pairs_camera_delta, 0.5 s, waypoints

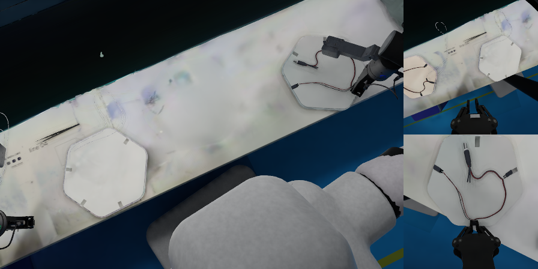R 423 -128 1125, 0 21 98, 54 -82 18, 8. L -400 200 919, 0 22 98, 100 -7 2, 17. Camera 1093, 0 -21 -98

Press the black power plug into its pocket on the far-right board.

R: position x=-141 y=-90 z=-89 rotation rx=+0.0 ry=-2.9 rz=-12.6 grip=+19 | L: position x=+0 y=+0 z=+0 rotation rx=+0.1 ry=+0.0 rz=-0.1 grip=+1
